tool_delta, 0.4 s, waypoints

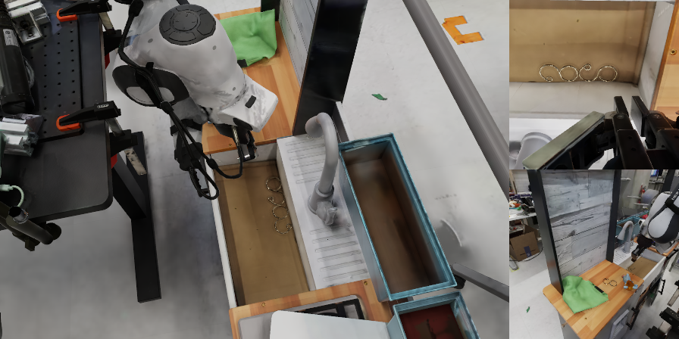R -17 725 413, 22 98 1, -22 4 97, 14. Camera 941, -1 89 45, 100 1 0

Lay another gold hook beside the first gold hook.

R481414594500501495501
